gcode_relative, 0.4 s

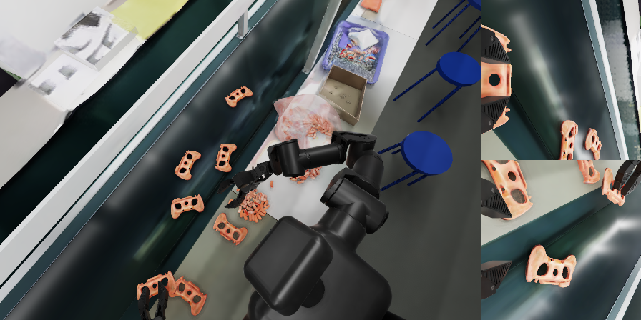R 326 -58 77, 25 70 -67, 94 -33 0, 58. L 300 356 78, 72 -38 -58, -46 -89 1, 42. Camera 164 23 1018, 22 -26 -94, -75 -66 0

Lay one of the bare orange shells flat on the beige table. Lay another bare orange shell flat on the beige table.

T1 G91 G1 X36.3 Y-44.5 Z2.5 A-2.0 B0.7 C-12.3 S59.3
T2 G91 G1 X-36.4 Y11.6 Z0.5 A0.1 B-0.1 C-16.6 S28.3
